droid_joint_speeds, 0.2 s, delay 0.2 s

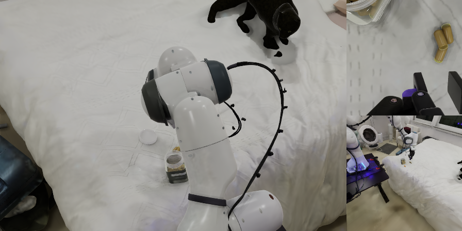R joints 2 43 -19 -104 17 145 53, 619 -194 104, 0 -5 -100, 98 17 -1, 27. Camera -607 420 1454, 67 -31 -68, -42 -91 0

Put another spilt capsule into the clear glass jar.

[-0.05, 0.13, 0.01, 0.15, 0.08, -0.04, 0.15, 0.70]
